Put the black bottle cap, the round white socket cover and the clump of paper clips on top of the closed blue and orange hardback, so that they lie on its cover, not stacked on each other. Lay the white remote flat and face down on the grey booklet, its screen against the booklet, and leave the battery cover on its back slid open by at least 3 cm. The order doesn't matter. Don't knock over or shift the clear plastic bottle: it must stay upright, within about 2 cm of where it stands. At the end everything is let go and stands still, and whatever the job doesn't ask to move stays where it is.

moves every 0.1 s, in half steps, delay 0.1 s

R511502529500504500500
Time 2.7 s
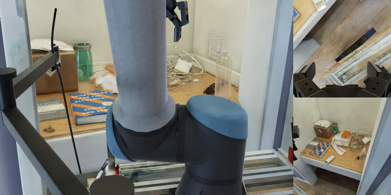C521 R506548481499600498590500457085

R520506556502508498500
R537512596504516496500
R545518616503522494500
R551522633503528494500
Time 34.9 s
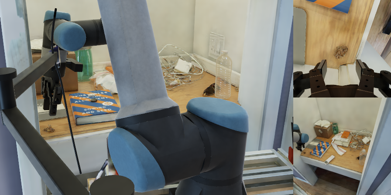C521 R420609507484598490554500416049

R494548499
R494544497
R496542496
R495544494
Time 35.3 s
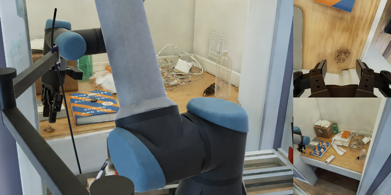C521 R418617507483598490554501416049

R498536496
R497528494
R498516496
R498512496
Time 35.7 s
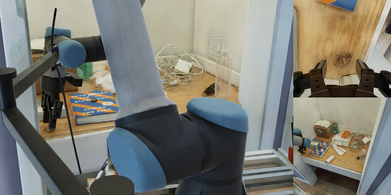C521 R418621507483598490554501416049

R500508496
R500506496
R500506496
R498504498
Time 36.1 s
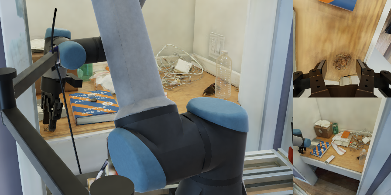C521 R418622506483598489554500416049

hold
hold
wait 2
R500502500500500502460
R500502500500500502460
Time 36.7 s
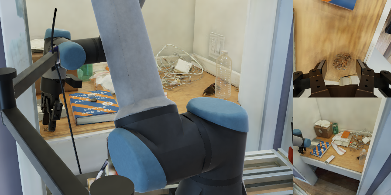C521 R418622506483598489554500416048

R500502500500500502460
R502502500500500500467
R502502500500500500481
R502502500500500500490
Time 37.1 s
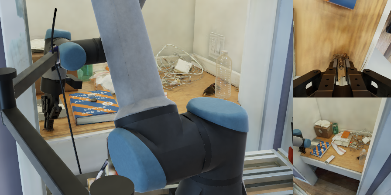C521 R418622506483598489554501416010

R502500500500500500490
R513480507500500500490
R526460513
R550436535500496500490
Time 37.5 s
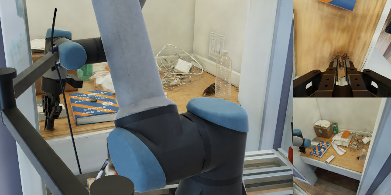C521 R419621507483598489555500416010

R566426549500492500490
R580428568502482500490
R585436575502476502490
R588452585502468502490
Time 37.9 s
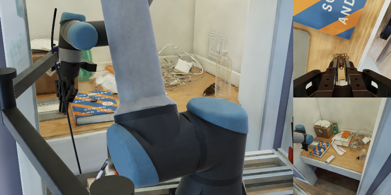C521 R431610515484598487561499420010

R590462588502464502490
R584486585502464500490
R579506580502468500490
R554528554500482500490
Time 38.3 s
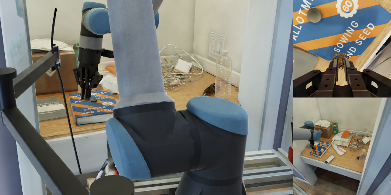C521 R447605530487598484576500436010

R532536533500492500490
R509536511
R505530506
R502520502
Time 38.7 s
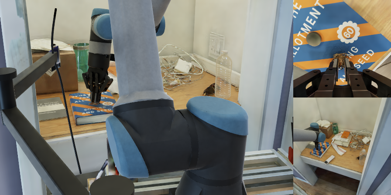C521 R453612536488598483580500440010

R502516502
R500508502500500500537
R500506502500500500537
R502502502500500500537
